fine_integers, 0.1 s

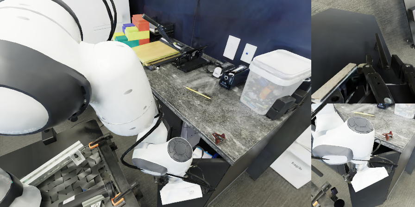R 497 -140 257, 7 14 -99, -93 36 -2, 36. Camera 291 -361 984, 39 63 -67, 85 -52 0
49695,-13962,25699,-16980,24788,1096,3594

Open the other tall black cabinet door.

49312,-13190,32841,-14749,26357,1145,3555
